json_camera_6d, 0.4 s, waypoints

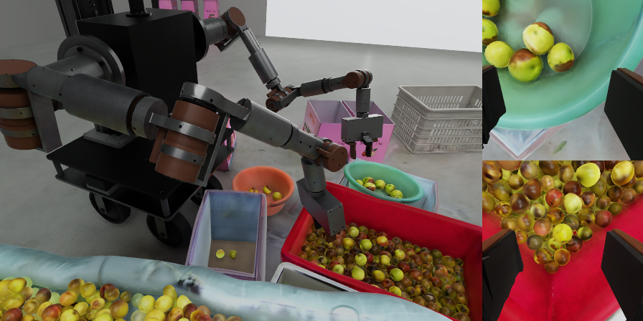R 232 194 815, 28 80 53, 34 43 -84, 50. L 460 -24 1132, 8 95 30, -98 14 -16, 56. Base. Camera 952, 0 -83 -56
{"right": {"position": [0.232, 0.194, 0.815], "rotation": [0.899, -0.411, 0.149, 0.337, 0.434, -0.836], "gripper": 0.050}, "left": {"position": [0.460, -0.024, 1.132], "rotation": [0.197, 0.279, -0.940, -0.977, 0.138, -0.163], "gripper": 0.056}, "base": [0.000, 0.000, 0.000]}

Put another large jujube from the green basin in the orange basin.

{"right": {"position": [0.247, 0.225, 0.825], "rotation": [0.870, -0.461, 0.176, 0.383, 0.406, -0.830], "gripper": 0.050}, "left": {"position": [0.481, 0.001, 1.130], "rotation": [0.293, 0.233, -0.927, -0.951, 0.174, -0.256], "gripper": 0.054}, "base": [0.000, 0.000, 0.000]}
